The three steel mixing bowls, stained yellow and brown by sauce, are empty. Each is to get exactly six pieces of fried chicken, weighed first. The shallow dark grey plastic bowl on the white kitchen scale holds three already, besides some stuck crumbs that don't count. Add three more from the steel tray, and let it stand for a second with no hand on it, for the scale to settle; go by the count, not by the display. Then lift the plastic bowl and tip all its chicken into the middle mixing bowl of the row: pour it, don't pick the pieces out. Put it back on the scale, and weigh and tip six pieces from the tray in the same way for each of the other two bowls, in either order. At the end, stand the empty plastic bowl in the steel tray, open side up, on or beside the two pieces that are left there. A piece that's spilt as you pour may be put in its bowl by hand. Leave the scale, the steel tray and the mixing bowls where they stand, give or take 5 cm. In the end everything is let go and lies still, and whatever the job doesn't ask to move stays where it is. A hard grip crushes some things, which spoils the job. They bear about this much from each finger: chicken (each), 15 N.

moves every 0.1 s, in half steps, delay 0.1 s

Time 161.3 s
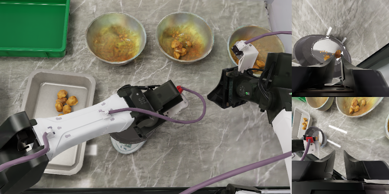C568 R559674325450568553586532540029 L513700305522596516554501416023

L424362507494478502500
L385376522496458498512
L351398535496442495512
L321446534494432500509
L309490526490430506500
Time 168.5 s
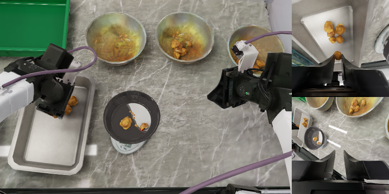C568 R559674325450568553586532540029 L451699314505599514595499469020

L500506500
L500506500
L500504500
L500504500
L500504500
L500504500
L500504500
L500504500
L513484494497500503500
L529464488493500504500
L574432495496508501500
L613410501500518500500
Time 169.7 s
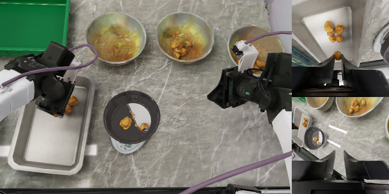C568 R559674325450568553586532540029 L455694315505599514595499469020

L649416505506532495500
L664432508509540492500
L665470509511546491500
L669498514512548490500
L638544511511540491500
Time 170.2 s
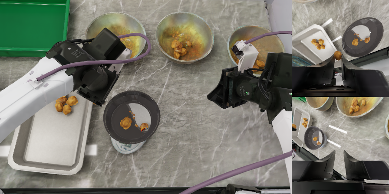C568 R559674325450568553586532540029 L484681319516597520585497448020

L614574514511530491500
L570586509508518494500
L541590508505510496500
L517578499500508500500
L509564492498506501500
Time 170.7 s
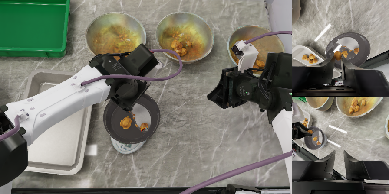C568 R559674325450568553586532540029 L500695320520596520577497437020

L508540494500506500500
L508526494500506500500
L506518495500506500500
L505516493500506500500
L505516493500506500500
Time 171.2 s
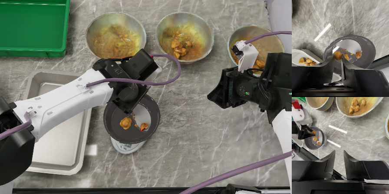C568 R559674325450568553586532540029 L501698320520596520577497437020

L504516492498506501500
L502516493
L502512493
L502508493
L502502496
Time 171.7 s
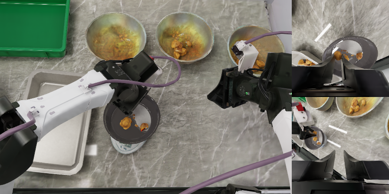C568 R559674325450568553586532540029 L501700320520596520576497435020

hold
hold
hold
L492476494497496503514
L484456487495494507513
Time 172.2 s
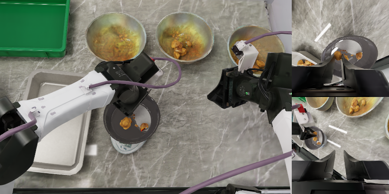C568 R559674325450568553586532540029 L501700319520596519576497435022

L469412492495472507510
L460372500500450503500
L441380511504420499505
L419400513507398496505
L396434517507384499500
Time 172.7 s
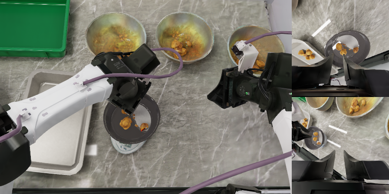C568 R559674325450568553586532540029 L498690318515597519586497449035

L385464516504380502500
L381492512503380503500
L382504509503382503500
L371516512505388503500
L364520519508394501500
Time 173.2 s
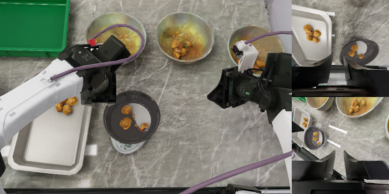C568 R559674325450568553586532540029 L478689320497597522598499518037

L367530519510418502500
L379536521511440501500
L411530515510464502500
L435520510510478502500
L463500513510486502500
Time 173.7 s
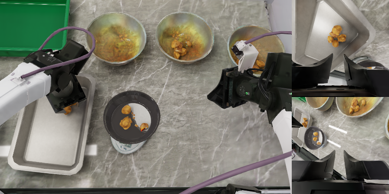C568 R559674325450568553586532540029 L457700320487598516586503551037

L479486512513492502500
L485478513513494502500
L485478510511494504500
L482478507508494504500
L481480506507494505500
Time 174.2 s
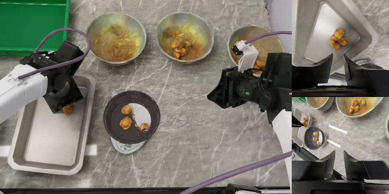C568 R559674325450568553586532540029 L456700321487598518585501552037

L483482504507494505500
L486488502504494505500
L490496498
L493502495
L498504494
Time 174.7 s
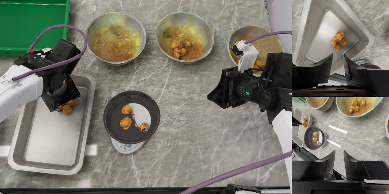C568 R559674325450568553586532540029 L454698322486596522584500554037

L499504496
L500504497
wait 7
L504516505500498497500
L506530508503494497500
L506544508503494497500
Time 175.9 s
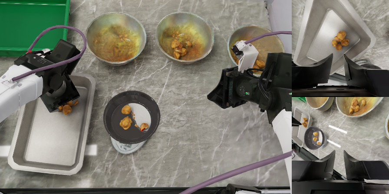C568 R559674325450568553586532540029 L454699321485597521583502555037

L508554509505494496500
L506552510
L508546512503498497500
L509536513
L509530516
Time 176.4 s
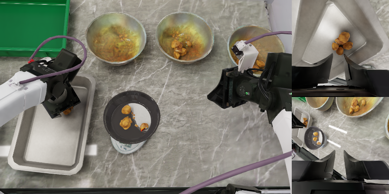C568 R559674325450568553586532540029 L453707320484597520582502557037

L506526510
L506522510
L505520509
L505520509
L504518507
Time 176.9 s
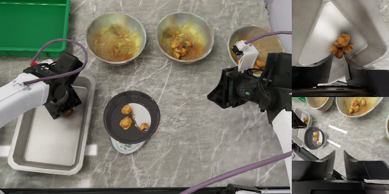C568 R559674325450568553586532540029 L454710320485597520582501557037

L504518507500500500500
L504514507
L504514507
L504514507500500500495
L504514507500500500495
L504514507500500500495
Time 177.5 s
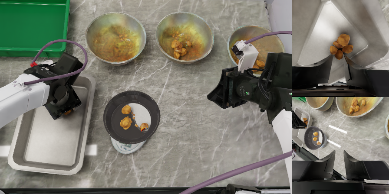C568 R559674325450568553586532540029 L454711321485597521582500557033

L501514504498500501495
L501514504498500501495
L500514503498500501495
L498514501498500501495
L498514501498500501495
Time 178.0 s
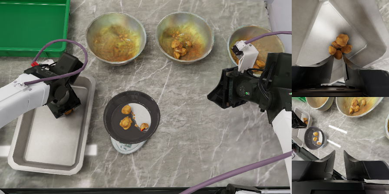C568 R559674325450568553586532540029 L454711321486597521582500557027

L498514501497500503495
L497514500497500503495
L498514501497500503495
L497514500497500503495
L497514500497500503508
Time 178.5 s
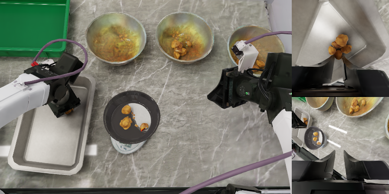C568 R559674325450568553586532540029 L454711321486597521582499557023

L497514500
L495500494495500504500
L492488488494500505500
L492466488491500505500
L491446489494500505500
L498426501498500501500
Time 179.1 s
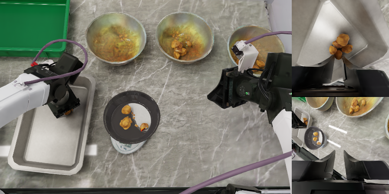C568 R559674325450568553586532540029 L454710320485597519582502557023

L504414515506500498500
L506424516509500498500
L505438512509500498500
L501454504507500496500
L501464504506500498500
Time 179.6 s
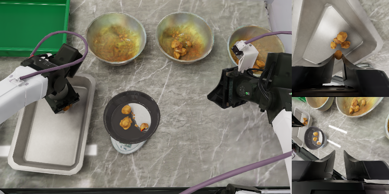C568 R559674325450568553586532540029 L454703321484597517582504557023

L501464507507500496500
L502464509509500498500
L503466510509500498500
L503474510507500496500
L502488506
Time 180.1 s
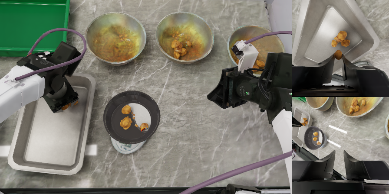C568 R559674325450568553586532540029 L454700321485597520582501557023

hold
L499506498
L500504500
L500504500
L500504500
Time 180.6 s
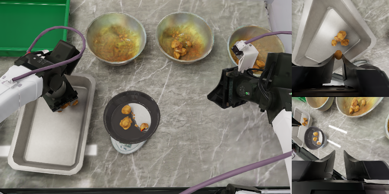C568 R559674325450568553586532540029 L454698321485597520582501557023

L500504500
L500504500
L500504500
L500504500
L500504500
L513486491497502503500
L527466480493504504500
L574434479496522501500
L615414478500540500500
L652422476505570496500
L664442471506590495500
L660470469506604495500
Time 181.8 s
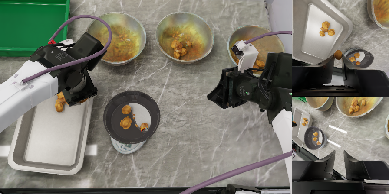C568 R559674325450568553586532540029 L473684321493596529592495539023

L657484472506612495500
L659502477511612491500
L667512484515608487500
L643544489512586487500
L623570493511564488500
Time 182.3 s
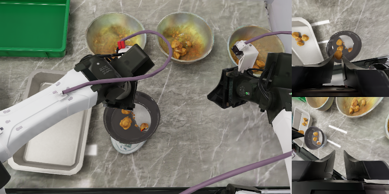C568 R559674325450568553586532540029 L503683316518594530596491473023

L583584495507540489500
L551588496503522495500
L528578489500514497500
L520564486497510500500
L517542489499510498500
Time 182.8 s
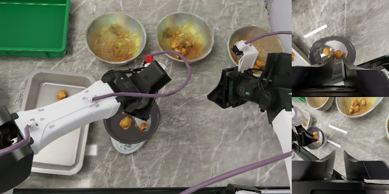C568 R559674325450568553586532540029 L511696316523593529591490461023

L517528489499508498500
L515522487499508498500
L512522487497508500500
L511522485497508500500
L511522485497508500500
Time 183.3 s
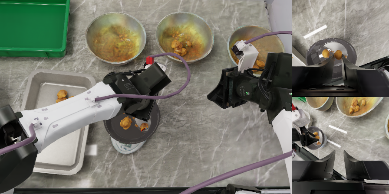C568 R559674325450568553586532540029 L512697316523593530591490460023

L508520485497508500500
L507514489497506500500
L505506496
hold
hold
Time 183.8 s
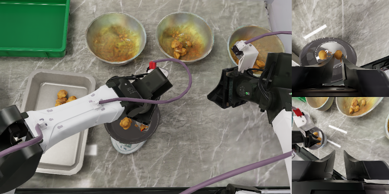C568 R559674325450568553586532540029 L513700314524593528590490457023

hold
hold
hold
L488480495498500504514
L475462489495500507513
L452420493494494508510
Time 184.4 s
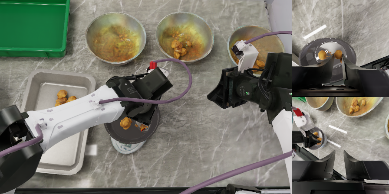C568 R559674325450568553586532540029 L512700314524593527590490457030

L435376500494488505500
L402372518495472504500
L367384529497456503500
L337428528492446506500
L325468523488442510500
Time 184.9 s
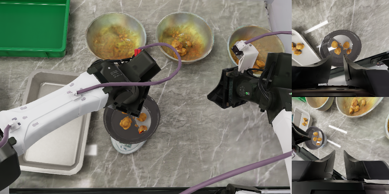C568 R559674325450568553586532540029 L500686316518595526594491467036

L321504515485442516500
L326516514485446516500
L337524518492454512500
L342530521496462508500
L365536517501472507500
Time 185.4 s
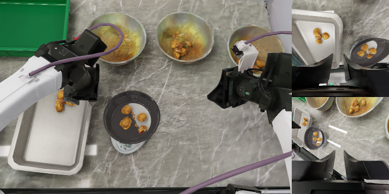C568 R559674325450568553586532540029 L468690321503598519600497500036

L388538519504482505500
L422530514505492503500
L446518507505496503500
L468500506507498502500
L483490504508498501500
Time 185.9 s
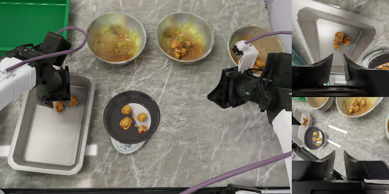C568 R559674325450568553586532540029 L450700322498599515599500512036

L488484505507498499500
L488482502506498500500
L488480502506498500500
L487480500506498500500
L490482501
